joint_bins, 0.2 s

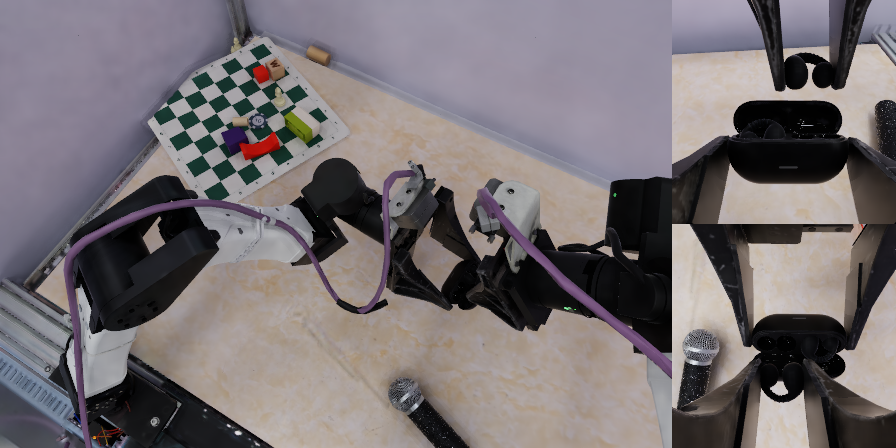R joints 20 105 112 -74 -39 -55, 351 -91 249, 4 69 -72, 99 -10 -4, 26. L joints -28 123 72 70 68 -18, 364 -70 205, -12 -99 12, -99 12 2, 69. Camera 142 -5 753, 35 19 -92, 49 -87 1

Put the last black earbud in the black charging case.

128 128 127 129 128 128 0 128 128 128 128 128 128 81
